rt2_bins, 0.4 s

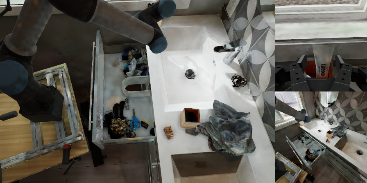R 636 495 122, 3 82 -58, 100 -5 -1, 52. Camera 453 -383 794, 4 45 -89, 100 -7 0

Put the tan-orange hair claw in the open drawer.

0 127 92 148 124 128 129 100
